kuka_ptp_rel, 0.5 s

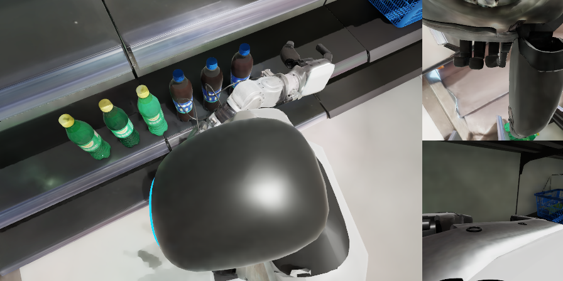R joints -59 -25 -132 -48 -57 50 4, -209 -424 256, -28 -96 -2, -96 28 -1, 62, tips -46 64 198, -47 142 205, -40 77 130, -64 82 125, -80 90 121. L joints -8 25 -13 9 0 -22 46, 310 195 156, 84 -52 -15, 54 81 24, 104, tips 6 43 197, 11 170 209, 21 89 128, 40 92 130, 61 100 128. Camera 114 28 785, -6 -38 -92, -99 14 0

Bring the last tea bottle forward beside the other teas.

END
